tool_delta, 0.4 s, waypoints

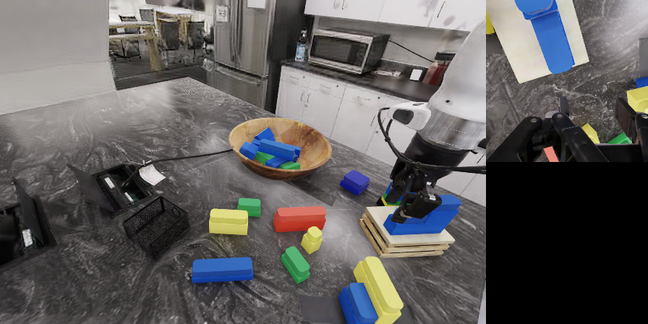R 330 341 333, -2 100 2, -25 1 -97, 52. Camera 496, 3 58 81, 100 -5 0

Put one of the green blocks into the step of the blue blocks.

R392568545499503559501
